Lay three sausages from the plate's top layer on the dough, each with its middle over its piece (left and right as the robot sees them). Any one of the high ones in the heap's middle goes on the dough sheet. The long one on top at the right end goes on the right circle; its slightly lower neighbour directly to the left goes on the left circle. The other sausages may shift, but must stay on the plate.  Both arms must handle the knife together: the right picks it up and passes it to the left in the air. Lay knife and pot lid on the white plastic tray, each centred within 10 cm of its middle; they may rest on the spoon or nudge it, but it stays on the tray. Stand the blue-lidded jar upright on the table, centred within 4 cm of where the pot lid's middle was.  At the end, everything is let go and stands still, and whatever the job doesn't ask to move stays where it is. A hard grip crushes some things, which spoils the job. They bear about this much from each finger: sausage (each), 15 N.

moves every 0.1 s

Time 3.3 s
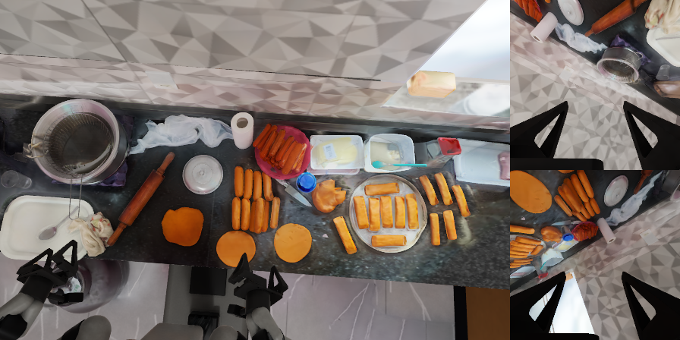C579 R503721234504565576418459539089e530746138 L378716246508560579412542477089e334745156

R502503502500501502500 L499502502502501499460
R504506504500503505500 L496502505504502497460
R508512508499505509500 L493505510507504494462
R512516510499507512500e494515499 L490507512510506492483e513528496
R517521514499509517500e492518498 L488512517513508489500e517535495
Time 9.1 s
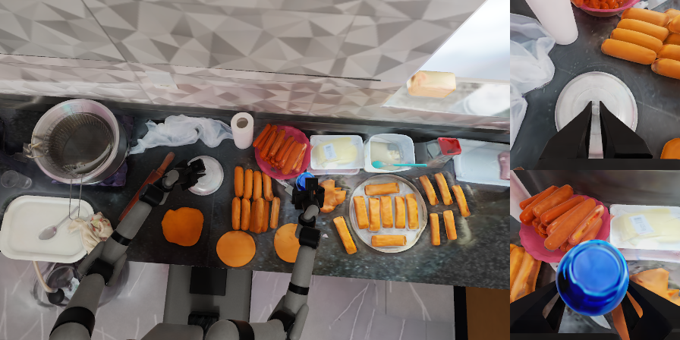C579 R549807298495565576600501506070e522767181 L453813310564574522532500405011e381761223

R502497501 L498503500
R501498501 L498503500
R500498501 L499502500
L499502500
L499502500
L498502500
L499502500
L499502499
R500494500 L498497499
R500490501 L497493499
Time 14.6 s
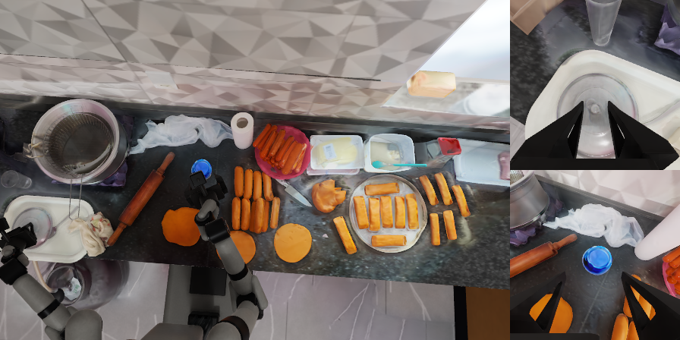C579 R455784299469563571592500540089e497777195 L289811262475574562593501536038e360780174

R504502499 L503497505
R504502499 L503498505
R504502499 L502498504
R503502499 L501498502
L501498502
L500498502
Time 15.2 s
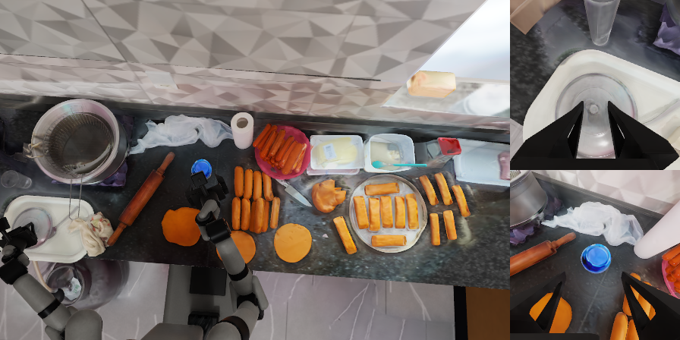C579 R456785299470564571592500539089e497777195 L289811263476574562594501535038e360780174

L500498501
hold
hold
hold
R506499500500499500460 L500496499
R512499500500498500460 L501491499
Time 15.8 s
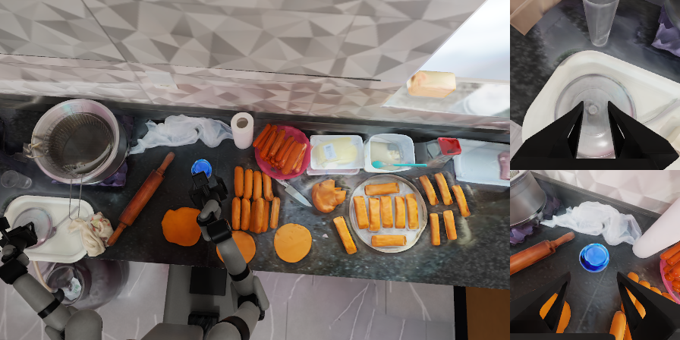C579 R458785299470564571592499539064e499776194 L289810263476574562594500535038e359780174

R523498500501496501460 L501481497
R529498499501494501477 L500472495
R544497499502494500492 L500469495
R550498498502492501500 L502471496
R561500497502491500500 L502479497
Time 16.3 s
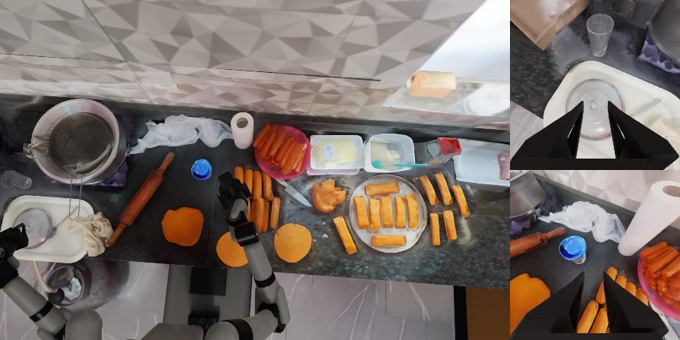C579 R478782299461561569587500549030e515769187 L290797261476574563593501536038e356778174

R565507494501489500500e545469475 L501486497
R569515493500490500500e538470475 L501495498
R569518492499491499500 L500498499
R566522491499491499500
R566524491499490500500
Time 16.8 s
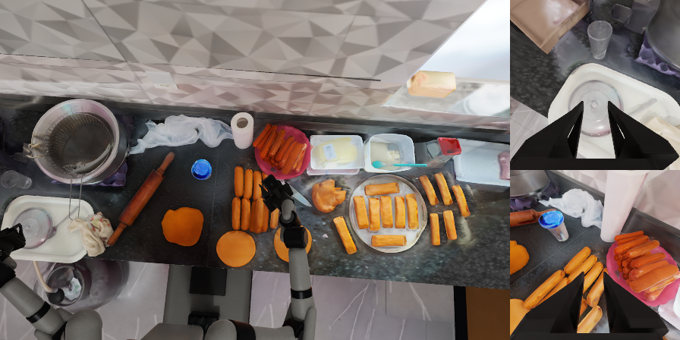C579 R512788296448559562576500565030e531757178 L290794261476574563594501535038e355777174

R560524491499491500500
R556522492499493499500
R543514495500494499500
R535511497500495499500
R520509497500495500500
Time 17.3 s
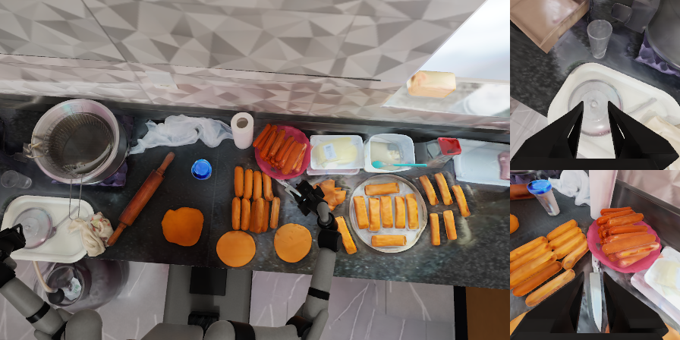C579 R536797292443560556570499571030e533752180 L290794261476574563594501535038e355777174

R512508498500497500500
R502505500
R498503500
R496503500
R496503499
R496503499
R497503499
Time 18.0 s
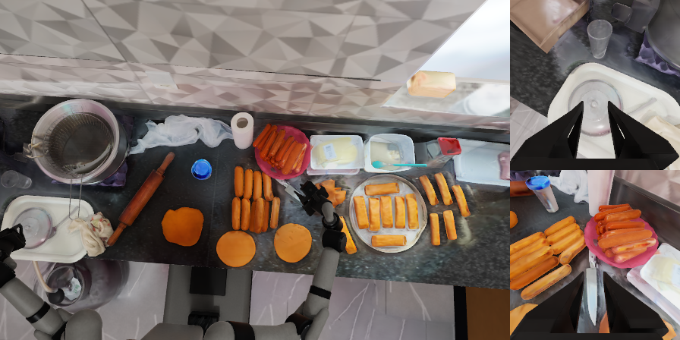C579 R540798292442560555569499573030e532752182 L290794261476574563594501535038e355777174

R497503499
hold
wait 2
R498506502
R496512503
R491524506
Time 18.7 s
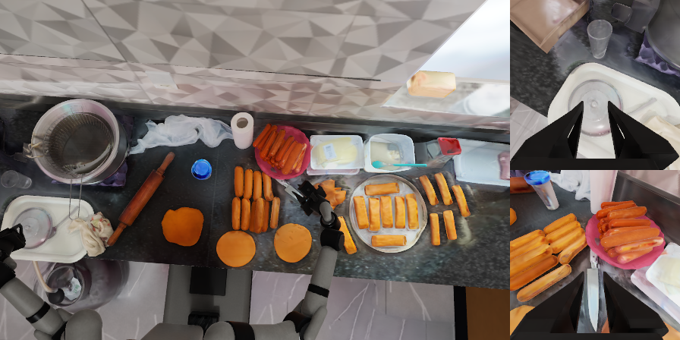C579 R538802293442561554568500574030e531753184 L290794261476574563594501535038e355777174

R488531510
R486530511
R488524513
R492516513
R492511512
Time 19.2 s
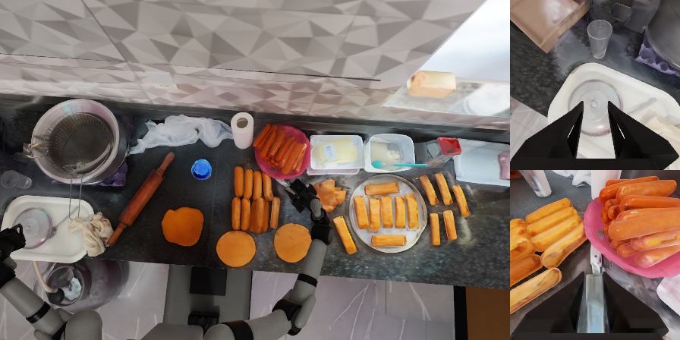C579 R533817297441561553568501574030e525757192 L290794261476574563594501535038e355777174

R494506509
R497504506
R500501504501501500470
R501500502500501500470
R502500501500501500485
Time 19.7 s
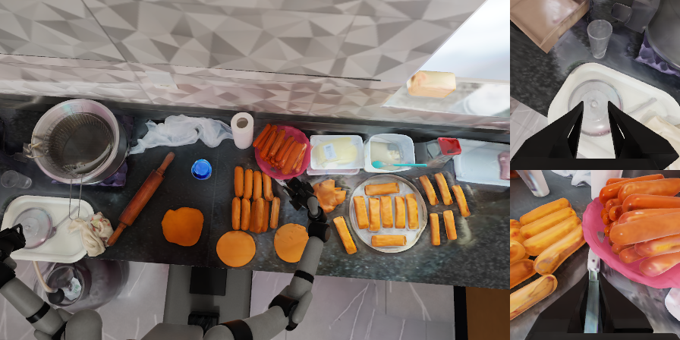C579 R531818298441560554567500574015e523758194 L290794261476574563594501535038e355777174

R502500501500501500486
R502500501500501500486
R502500500
hold
hold
R502499501
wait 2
R503500498500500499490 L505497501500501500506
R505499496 L509494503501503501506
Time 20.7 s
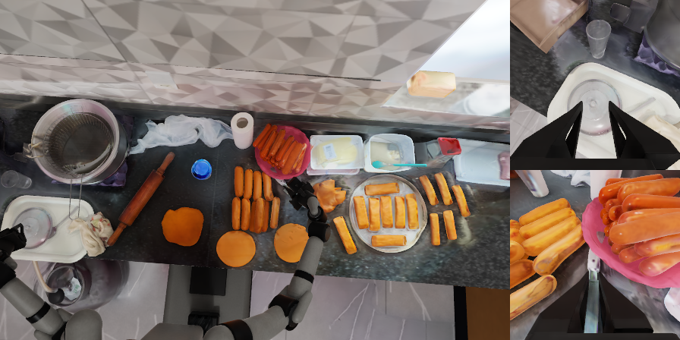C579 R531818299441560554568500574015e523757194 L291793261476574563594501534042e355777173

R509497491499500498490 L517488508501508501500
R514497486497500497490 L522484510501510501500
R521496479497500498490 L530476513502514502500
R525496475498500498490 L537473515502517502500
R529490472 L543469517502520502500
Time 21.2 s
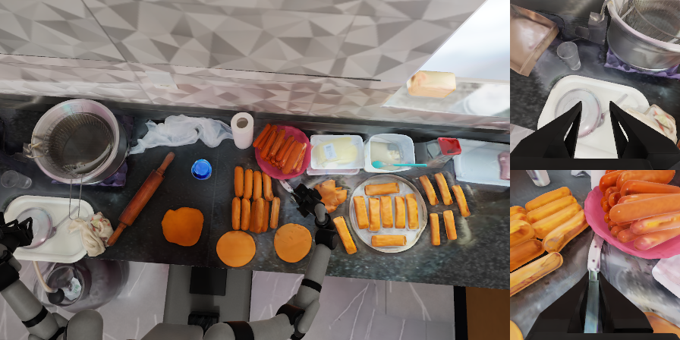C579 R539817290444564553568499573015e528756187 L307782268491571569599502510044e351774170

R528485472 L547466520502522502500
R522474476 L548464520503522503500
R513465481 L549463521503522503500
R493460489500494502490 L549462521503523503500
R481459494500491502490e508492487 L550460523504524503500
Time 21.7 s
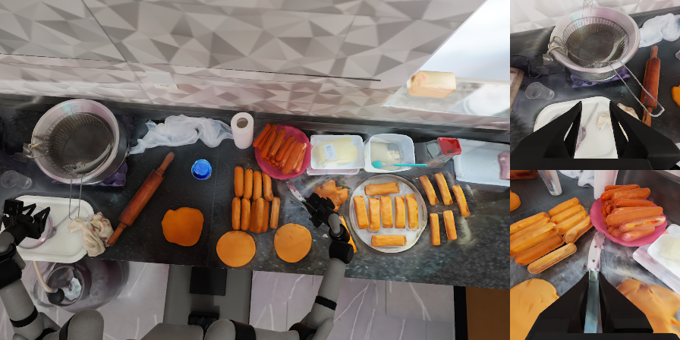C579 R545801282443564551566499575015e535751176 L332765277518569570596505471044e342766172

R458465500500487503490e503498494 L551464521504524502500
R444471504501484505490 L551469518504524500500e483475515
R434478505501482506490 L550474515504524499500e485476513
R432478506501482506490 L547479513503524499500
R429473509502481506490 L548485510502525496500
